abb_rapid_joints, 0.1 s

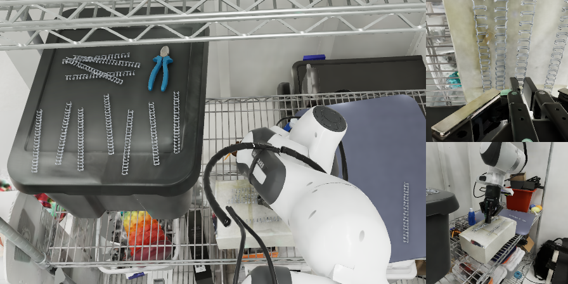R joints -29 38 21 -103 7 133 -109, 631 -53 135, -3 32 -95, -100 -4 2, 12. Camera 149 -4 1150, 54 7 -84, 4 -100 -6
MoveAbsJ [-29.5,37.6,21.4,-102.8,7.4,133.0,-108.9], vmax, fine, tool0;
g_MoveTo 11.9;

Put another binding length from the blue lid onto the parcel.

MoveAbsJ [-28.9,38.3,20.6,-102.2,5.9,134.4,-109.5], vmax, fine, tool0;
g_MoveTo 0.4;
